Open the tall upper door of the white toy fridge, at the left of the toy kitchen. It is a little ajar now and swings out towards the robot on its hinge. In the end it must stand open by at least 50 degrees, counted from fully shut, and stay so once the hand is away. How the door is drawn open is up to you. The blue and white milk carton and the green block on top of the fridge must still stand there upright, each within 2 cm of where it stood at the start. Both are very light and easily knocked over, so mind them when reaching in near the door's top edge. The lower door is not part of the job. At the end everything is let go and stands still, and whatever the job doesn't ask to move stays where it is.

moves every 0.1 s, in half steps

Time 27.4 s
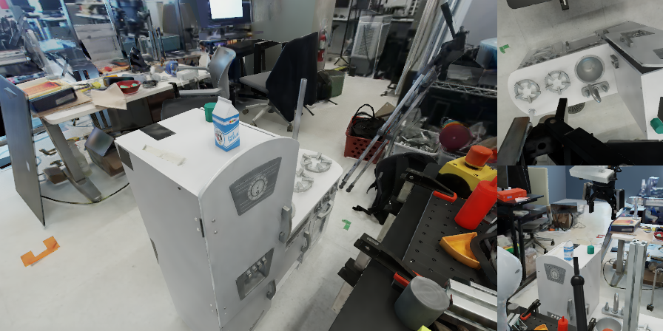C535 R573493375485599503419489442088e646415271

R478518496502484499494
R456536492502468501494
R437554489502458501489
R424564488502454501494
R429560491503460503495
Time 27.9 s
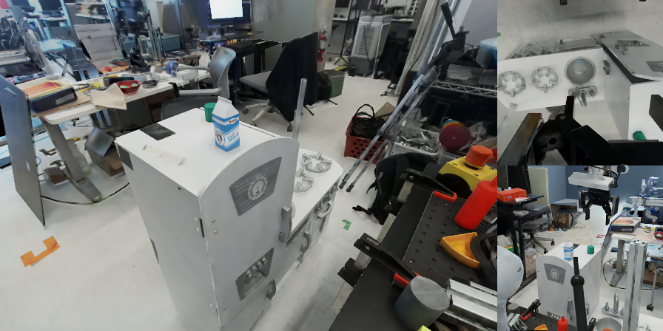C535 R566500372486599501431491428075e644414274

R427560493503460503494
R427560492504460505494
R433552492504464505495
R433556490503462503494
R430560489503460503494
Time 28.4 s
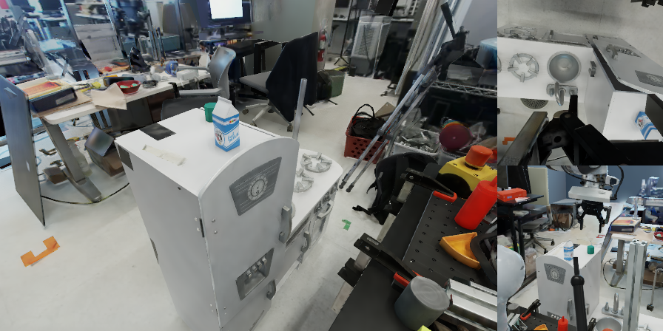C535 R555510370486599499448492415069e638414280

R435556489503462503494
R433560490502462506493
R430564489502460506493
R437558491504464505495
R435562491503462503494
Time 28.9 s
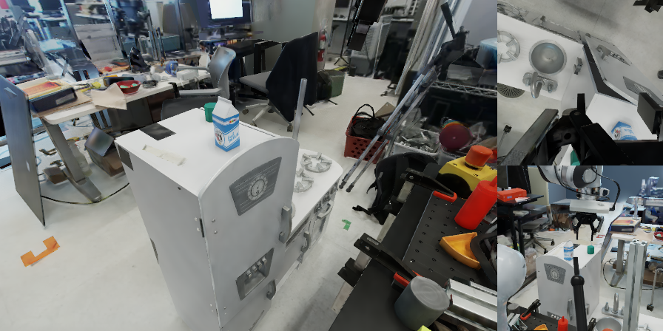C535 R545521367486599497470493405055e630414286

R433564490503460503494
R437558491503464503494
R436562493503462503494
R432564494504458505494
R439554497502464506500
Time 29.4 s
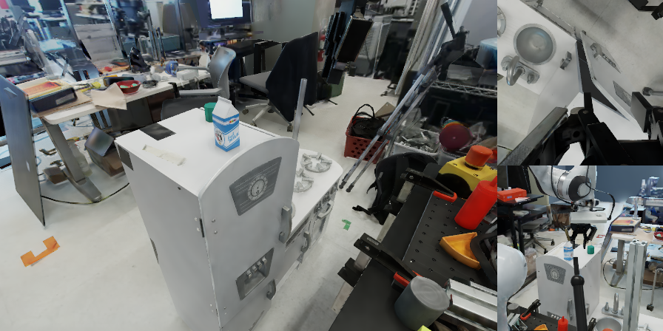C535 R535535363487599495496494400043e620416292

R439560497502460506500
R438566495503456503500
R448550498503464503500
R447554496503462503500
R445558495504456505500
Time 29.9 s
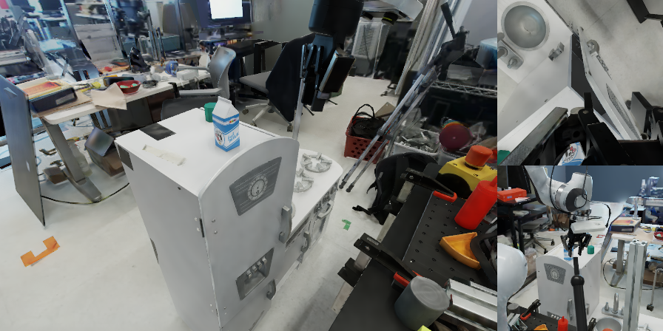C535 R528546361488599493520496402043e611420297

R446562494504450505500
R450562493504450505500
R458548497502462506500
R463540500502466506500
R468532503502468506500
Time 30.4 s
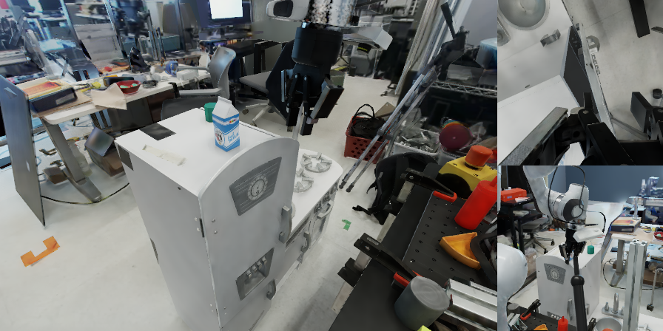C535 R523557358490599491545497411043e604424301

R470526504502468506500
R473522506502474506500
R475518507502476506500
R477516507502478506500
R479516506502478506500
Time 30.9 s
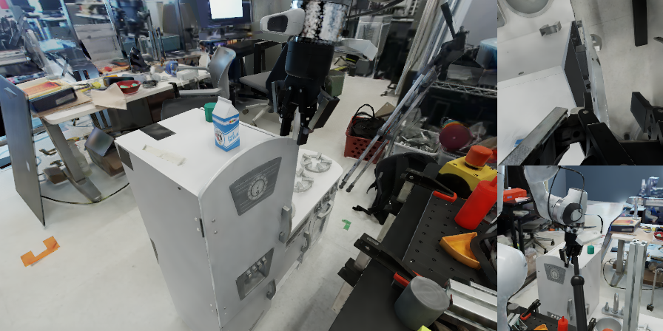C535 R521561357491599491559498419043e600426303

R479516506502476506500
R481516505502478506500
R481510507501484504500
R484504509501490504500
R484500511501494504500
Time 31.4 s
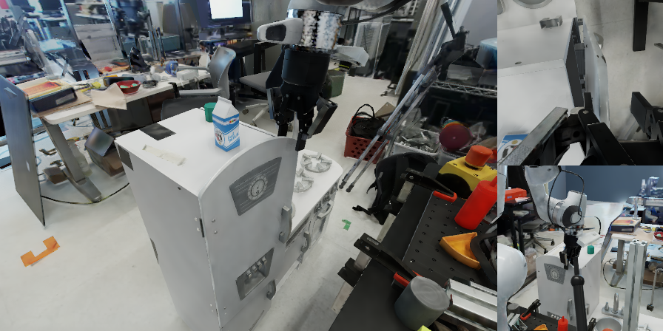C535 R520564356492599490567498426043e599427304

R487498512
R489496512
R489498512
R490498509
R493500506
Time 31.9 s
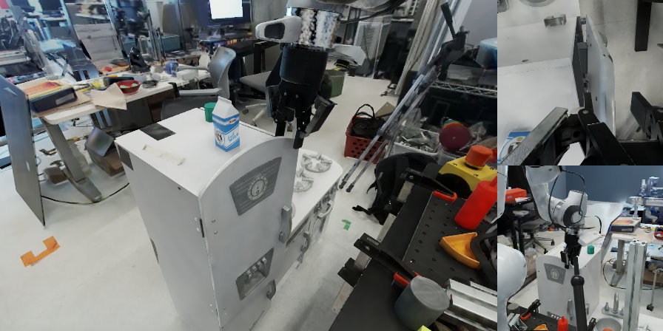C535 R519563357491599490568499427043e599427305

R494500502
R498500501
hold
hold
hold
R499508496500500500486
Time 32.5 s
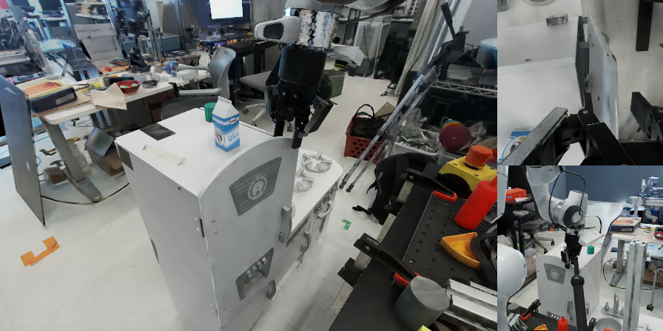C535 R518563357490599490568500427041e598428305

R496514495500500500486
R498514492500502500460
R500510492500502500470
R508506485500510500471
R518502474500516500480
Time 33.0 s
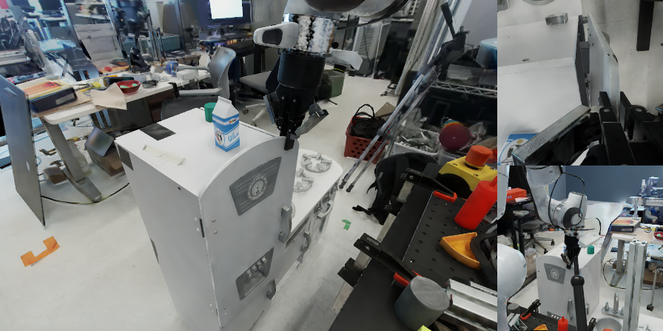C535 R518565357490599490568500427011e598428306

R534500451500532500489
R550500426500546500490
R547500431500540500489
R549500416499544498490
R548500405499548498490
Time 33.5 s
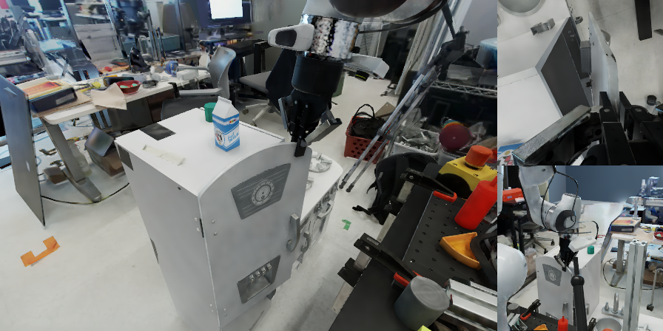C535 R523565350488599493551500414011e602424301

R539500418499540498490
R537500409499544498490
R534500401500548500490
R526500416500538500490
R521500407500542500490
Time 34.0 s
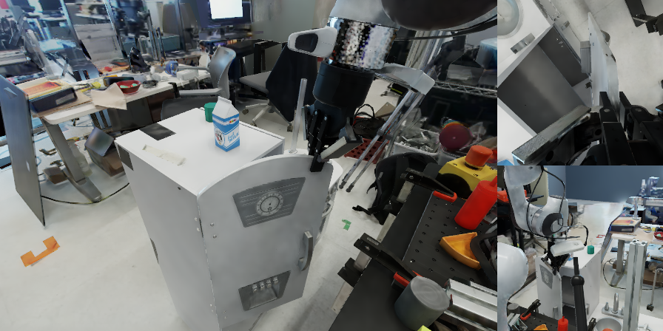C535 R528565338486599496527500404011e607420294

R517500399500546500490
R514500417500536500490
R507500415502536499490
R502502420502534499490
R501502423502534499490
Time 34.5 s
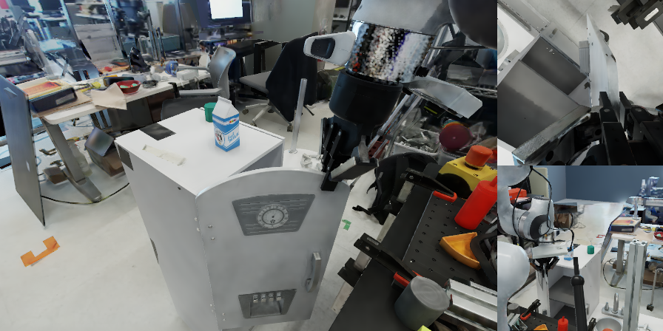C535 R530565325486599499504499400011e610418289

R500502440502524499490
R495502447502522499490
R495502454502518499490
R494502458502518499490
R494502462502516501490
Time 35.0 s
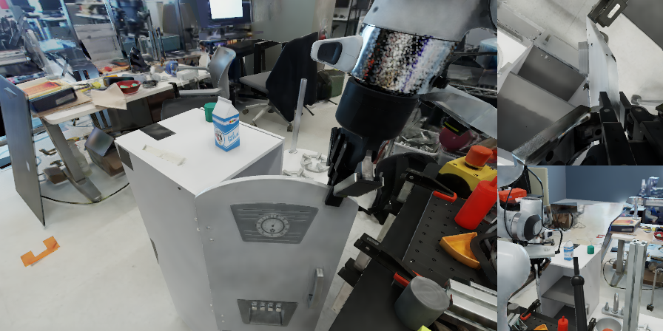C535 R530565317487599500490499400011e612418287

R494502464502514501490
R493502469504512501490
R493502469504512501490
R494502471502512501490
R495502476502508501490
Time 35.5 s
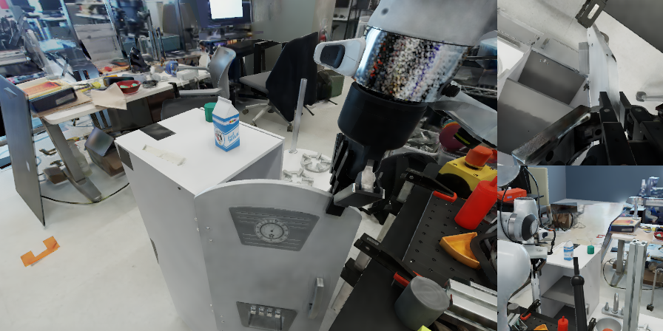C535 R529565313487599501483499401011e612417286

R495502483
R497502488
R497502490
R497502490
R497502490
R497502490
R497502490
R497502490
R497502490
R498502492
R498502492
R498502492
R498502492
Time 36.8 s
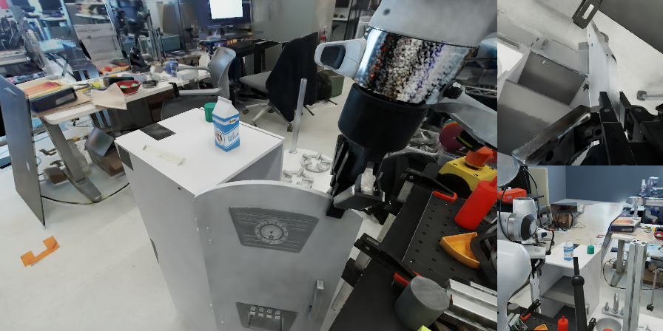C535 R529565312487599501481499402011e612417286

R498500492502500501533
R498498492502500501533
R498460492502500501540
R502424491502500499540
R506378492502502499540
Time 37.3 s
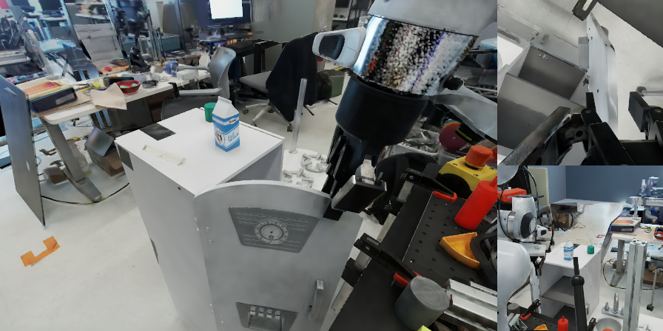C535 R527561312485599502482499402043e615417285

R512344490501502498540
R518372491501502498540
R524416489501502496531
R528462490503502495522
R527492492502502493513
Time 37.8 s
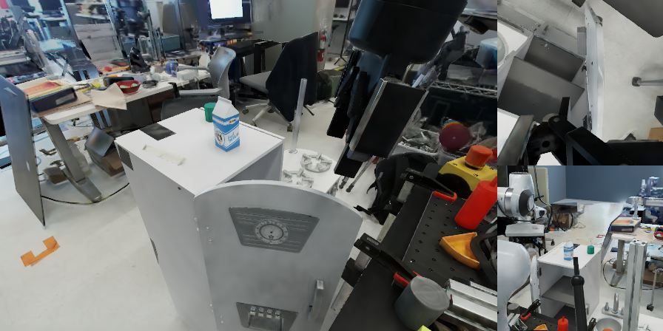C535 R525542312483599502482499402085e630414280

R527504492502502491500
R527504492500502492500
R521502492500502494500
R513498494
R507494496
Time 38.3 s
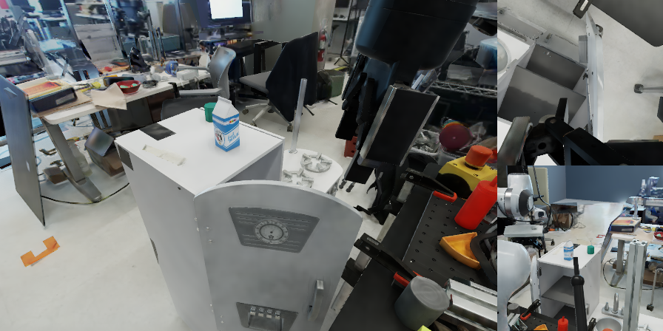C535 R528544311487599503481500402087e630414279

R504494499
R502496501
hold
hold
hold
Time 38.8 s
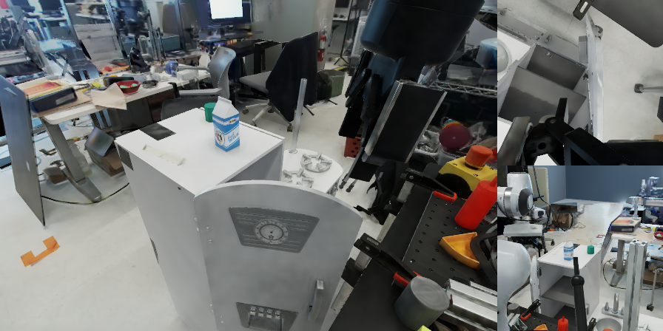C535 R529543311487599503481500402087e632414279

hold
hold
hold
hold
hold
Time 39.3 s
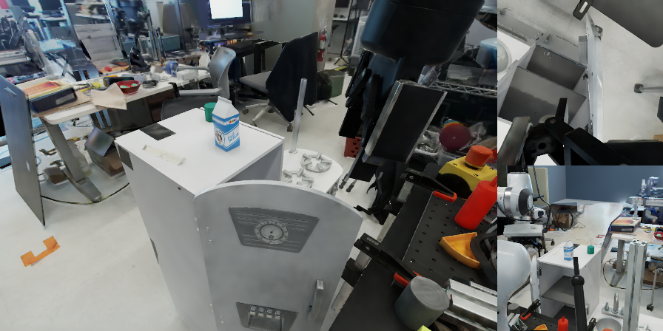C535 R529543311487599503481500402087e632414279

hold
hold
hold
hold
hold
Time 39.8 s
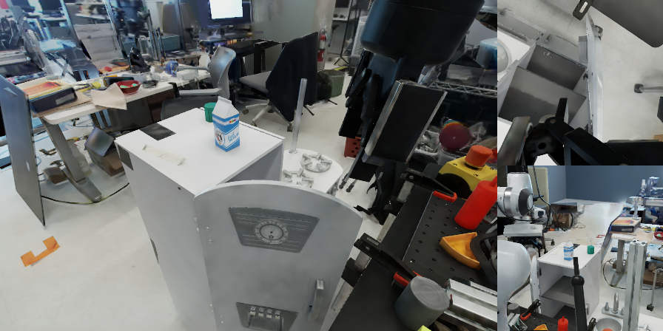C535 R529543311487599503481500402087e632414279

hold
hold
hold
hold
hold
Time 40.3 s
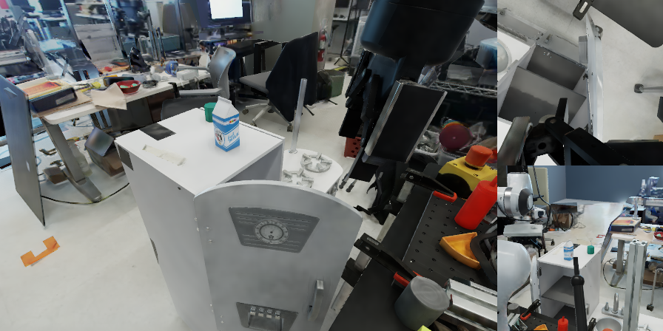C535 R529543311487599503481500402087e632414279

done
